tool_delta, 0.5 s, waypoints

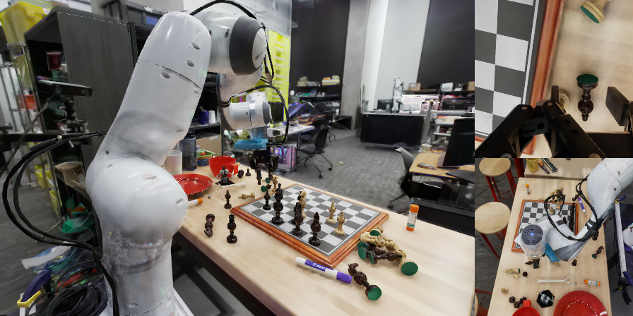R 113 331 925, 13 99 -7, -77 14 63, 48. Camera 399, 0 26 97, 100 0 0

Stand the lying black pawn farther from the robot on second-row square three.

R502511503497502496501
